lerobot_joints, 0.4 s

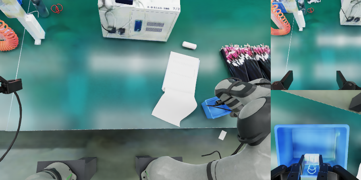R joints -47 29 0 -129 0 159 116, 366 -641 86, 0 1 -100, -28 96 1, 31. L joints 5 -64 6 -160 2 126 7, 352 307 501, 50 0 -86, 0 -100 0, 88. Camera 163 -54 1047, 28 -9 -96, -2 -100 8
{"right_j1.pos": -47.2, "right_j2.pos": 28.6, "right_j3.pos": 0.3, "right_j4.pos": -129.3, "right_j5.pos": 0.4, "right_j6.pos": 158.7, "right_j7.pos": 115.6, "right_grip.pos": 36, "left_j1.pos": 4.9, "left_j2.pos": -63.6, "left_j3.pos": 5.7, "left_j4.pos": -160.5, "left_j5.pos": 2.0, "left_j6.pos": 126.5, "left_j7.pos": 6.8, "left_grip.pos": 100}

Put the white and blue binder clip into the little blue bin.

{"right_j1.pos": -47.2, "right_j2.pos": 35.9, "right_j3.pos": 0.3, "right_j4.pos": -126.7, "right_j5.pos": 0.5, "right_j6.pos": 163.4, "right_j7.pos": 115.5, "right_grip.pos": 0, "left_j1.pos": 4.9, "left_j2.pos": -63.6, "left_j3.pos": 5.7, "left_j4.pos": -160.5, "left_j5.pos": 2.0, "left_j6.pos": 126.5, "left_j7.pos": 6.8, "left_grip.pos": 100}
